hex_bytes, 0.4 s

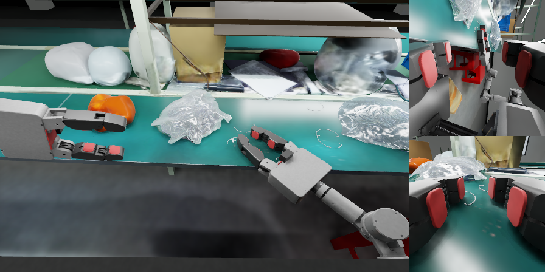R 169 550 529, -60 5 80, 80 1 60, 59. L -257 435 401, 93 31 17, 32 -95 -1, 106. Base. Head 0 46. Camera 574, 0 72 69, 100 0 0

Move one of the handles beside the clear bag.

800800800800800800818800800800800800800000800800800800800
